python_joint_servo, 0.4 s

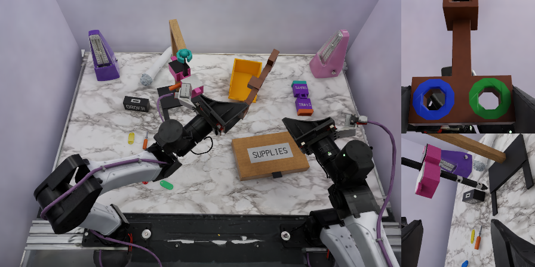R joints 9 24 26 -3 -12 62, 245 -196 263, 93 37 -4, 14 -44 -89, 50. L joints -50 79 39 58 0 -79, 252 -50 323, 61 -74 29, -34 9 94, 70. Camera -175 60 936, 50 -1 -87, 0 -100 1
right.servo_j([0.150, 0.426, 0.450, -0.054, -0.215, 1.079])
right.gripper.move(0.050)
left.servo_j([-0.878, 1.386, 0.684, 1.016, -0.005, -1.371])
left.gripper.move(0.070)

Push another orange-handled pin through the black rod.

right.servo_j([-0.078, 0.434, 0.513, -0.304, -0.363, 0.837])
left.gripper.move(0.058)
